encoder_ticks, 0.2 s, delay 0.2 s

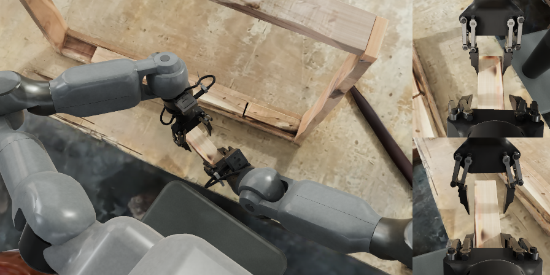R joints 24 67 -94 112 92 -23 21, 330 130 85, 14 53 -84, 96 -26 0, 46. L joints 22 -29 29 -106 -1 18 70, 342 179 89, -11 -41 -90, -97 25 0, 70. Camera 108 -7 1310, 20 14 -97, 57 -82 0
2327,2813,976,3327,3098,1790,2292,46,2302,1721,2376,847,2042,2248,2848,70

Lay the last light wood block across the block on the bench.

2338,2821,963,3327,3108,1805,2291,2,2290,1721,2397,851,2035,2247,2839,0
